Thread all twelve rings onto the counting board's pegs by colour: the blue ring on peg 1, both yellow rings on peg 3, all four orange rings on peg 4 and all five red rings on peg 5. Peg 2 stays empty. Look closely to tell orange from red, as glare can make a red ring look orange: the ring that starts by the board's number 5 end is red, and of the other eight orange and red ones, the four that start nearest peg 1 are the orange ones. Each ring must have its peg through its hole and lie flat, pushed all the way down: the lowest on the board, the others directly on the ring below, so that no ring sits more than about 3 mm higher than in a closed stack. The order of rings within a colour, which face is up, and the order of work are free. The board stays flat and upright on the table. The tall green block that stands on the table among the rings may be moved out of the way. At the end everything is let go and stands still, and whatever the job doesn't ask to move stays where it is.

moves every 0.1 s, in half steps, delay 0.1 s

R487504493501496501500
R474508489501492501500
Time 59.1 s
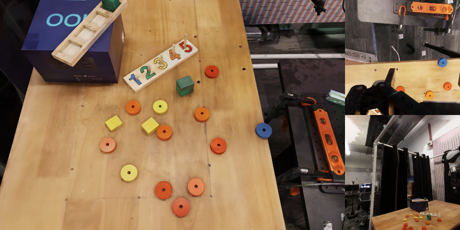C563 R576573355509597478500478402082e679502319

R443528476504482504500
R417546465507472507500
R396568456507466507500
R384580450507462507500
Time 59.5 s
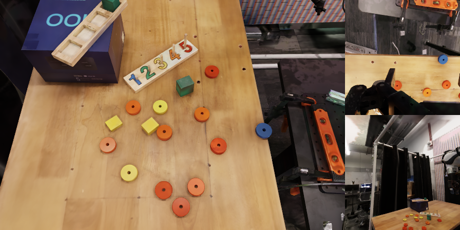C563 R569577351508598482509481402082e675500321

R379586451507462507500
R377588452507462507500
R377588452506462506500
R377586452506462506500
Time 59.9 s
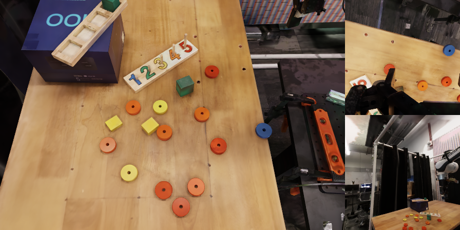C563 R552589344507599489528487405082e661496324

R374584452504464507500
R370582454504464507500
R367580454506466506500
R366580455506466506500
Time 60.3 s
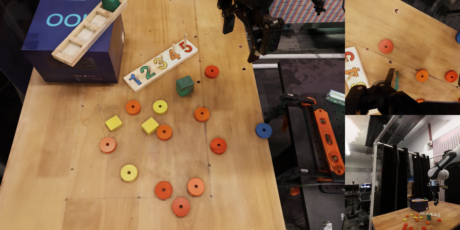C563 R535602336505600493545492411082e644494324

R363582452506468506500
R362582454506468506500
R362582454504472504500
R362580454504474504500
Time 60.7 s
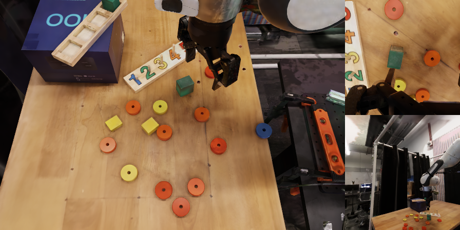C563 R518615328502600498558497419082e624496320

R372570458502480504500
R383560460500484503500
R406544471500488503500
R426528479499492501500
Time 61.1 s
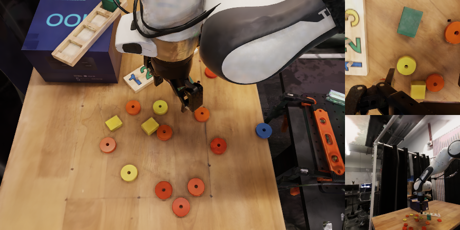C563 R502625322501600500566500425082e607502316

R449514487
R467504494
R480498495
R487494496
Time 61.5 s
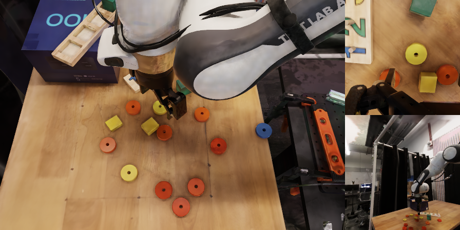C563 R496629320500600501567501426082e600506315

R491494495
R493496496
R494498497
hold
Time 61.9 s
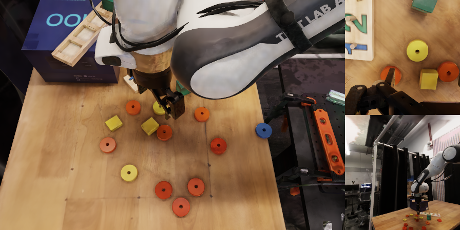C563 R495628320500600500568500427082e600506315

hold
hold
hold
hold
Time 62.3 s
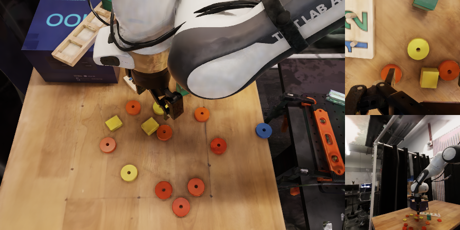C563 R494628320500600500568500427082e599506315

hold
hold
hold
hold
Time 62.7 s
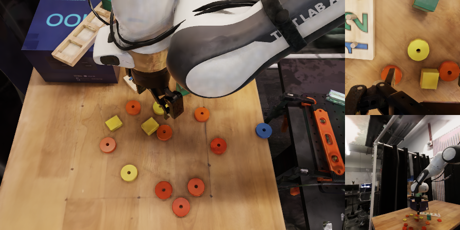C563 R494628320500600500568500427082e599506315

R504502504500500500474
R507504510500500500474
R509508517500500500477
R512512520500500500487
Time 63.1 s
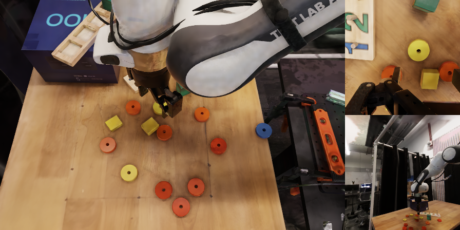C563 R494628321500600500568500427064e599506315

R513516521
R516518521
R515522517
R512524511
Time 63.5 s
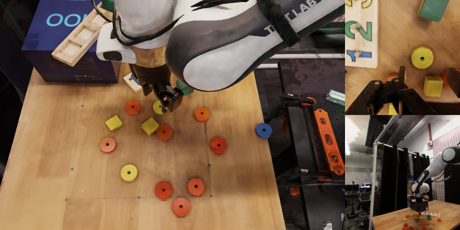C563 R495630324502600500568499427056e599506316

R507530507
R503536503
R501542501
R500542503502500507500
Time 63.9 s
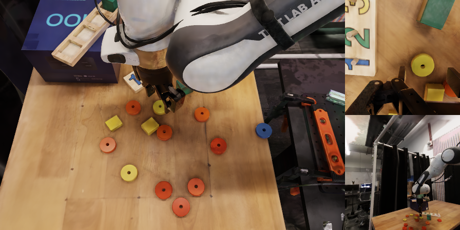C563 R497633325503600499568498427056e597507316

R499536501502500507500
R499528501
R500516500
R500510500
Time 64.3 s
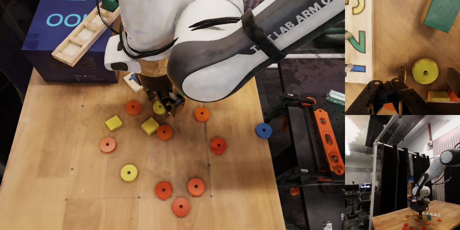C563 R497638325502600500568498427056e595509316

R500506500
R501504501
R501504501500500506490
R501504501500500506490
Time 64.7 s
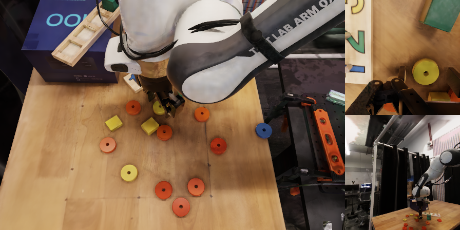C563 R496638325502600500568498427055e595509316

R501504501500500503487
R503502500500500503495
R503500500501500501460
R504500498500500500460
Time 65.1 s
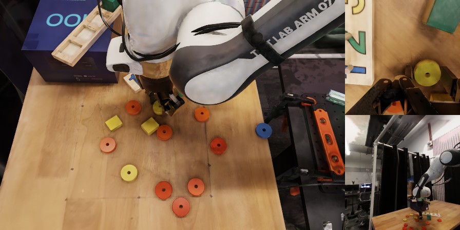C563 R496639325500600500568500427040e595509316

R504500498500500500460
R503502500500500500464
R503488503500500500464
R503474503500500500464
R505450527500502500490
R504428551
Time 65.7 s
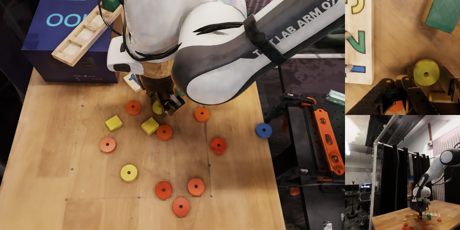C563 R496638325499600500568500427036e596508316

R508420585500506497490
R511418610501508496490
R510432623501508496490
R507448626501506496490
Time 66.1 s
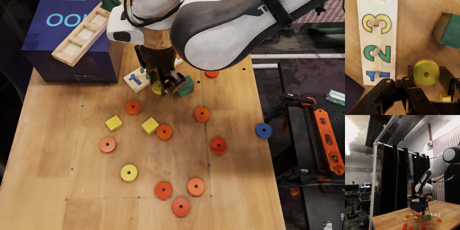C563 R497629336498600499565501424036e600506319

R504468609503504494490
R501484592501504493490
R497494564500502494490
R493502545
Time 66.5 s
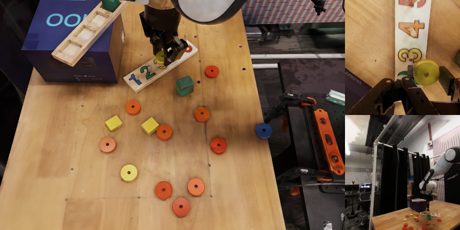C563 R498625353498600500563501422036e602505323

R489504526
R486502514
R486500509
R486498506
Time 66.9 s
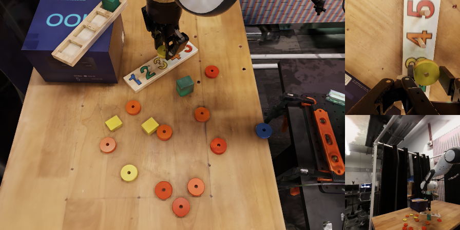C563 R499626357498600500563501422036e601505325

R486496506
R486496506
R489496506
R492498506
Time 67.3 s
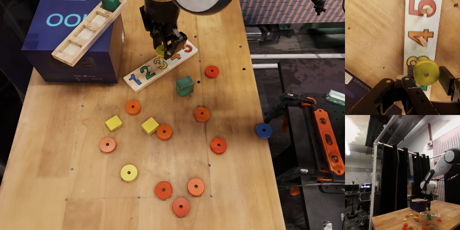C563 R498625357499600500563500422036e600506325

R497500503
hold
hold
hold
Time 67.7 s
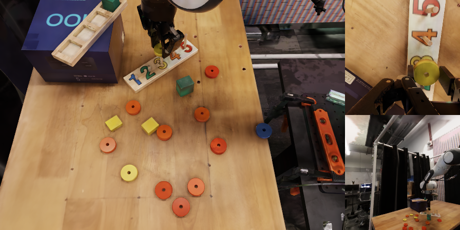C563 R497625358500600500563500422036e599507325

hold
hold
hold
hold
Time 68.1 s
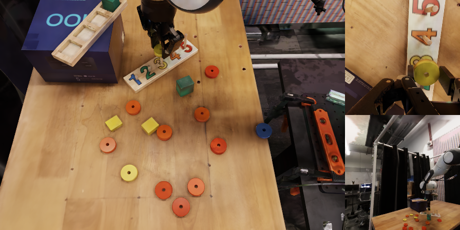C563 R497625357500600500563500422035e599507324

R501502499
R503504497
R503508497
R503510497
R503514497
R501514499
R501514499
R501512499
R500510500
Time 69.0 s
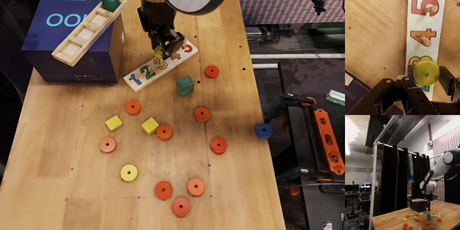C563 R497626357501600499563499422035e598507324

R500508500
R500508500
R499508499
R497508500
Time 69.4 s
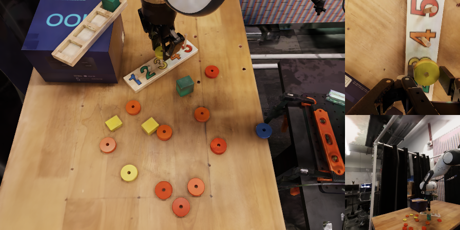C563 R498627357501600499563499422035e598507324

R497506500
R497504500
hold
hold
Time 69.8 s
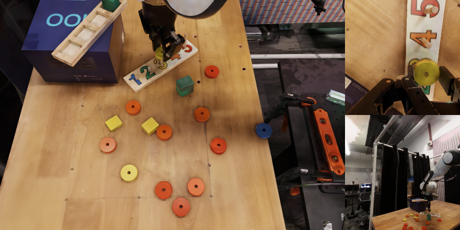C563 R498628357501600500563499422035e598507324

R499502499
hold
hold
R500502500
